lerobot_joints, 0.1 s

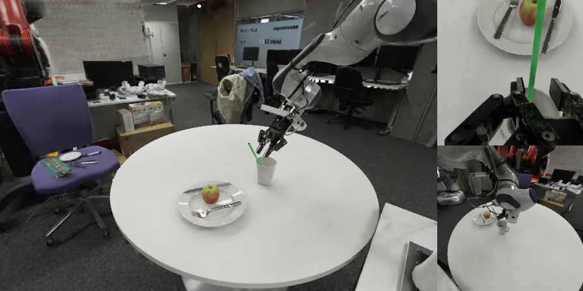R joints -19 30 -8 -106 50 112 44, 584 -117 157, 12 68 -72, 98 -18 0, 36. Camera 179 563 567, 62 -65 -44, -72 -69 -1
{"j1.pos": -19.1, "j2.pos": 30.5, "j3.pos": -7.9, "j4.pos": -106.2, "j5.pos": 50.0, "j6.pos": 111.6, "j7.pos": 43.7, "grip.pos": 42}

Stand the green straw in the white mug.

{"j1.pos": -20.4, "j2.pos": 28.1, "j3.pos": -8.9, "j4.pos": -105.1, "j5.pos": 48.0, "j6.pos": 108.1, "j7.pos": 45.1, "grip.pos": 42}
